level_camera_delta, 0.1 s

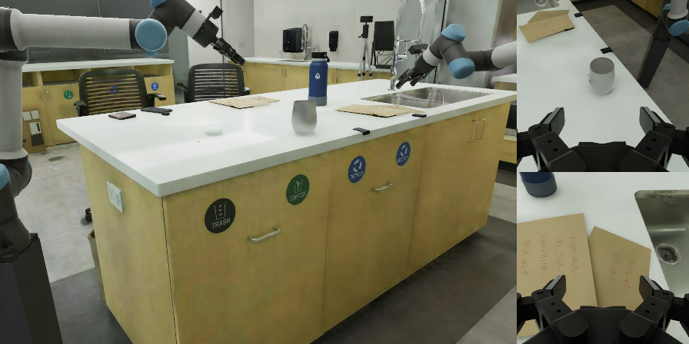R 617 211 1681, -34 72 61, 85 -5 53, 85. L -60 80 1269, 75 64 18, 23 0 -97, 85. Camera 325, 0 33 94, 100 1 0

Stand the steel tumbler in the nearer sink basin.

R416489424494490495501 L500502500500500500501
